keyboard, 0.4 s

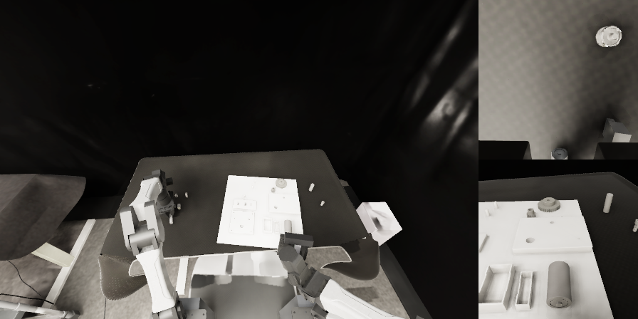R 193 807 303, 14 38 92, 99 0 -15, 55. L -347 850 443, -3 100 8, 96 1 29, 12. Camera 865, -1 72 70, 100 2 0

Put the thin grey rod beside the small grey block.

R> a9 r10 w8 i2 q1 j2 x1 L> r1 s1 z21
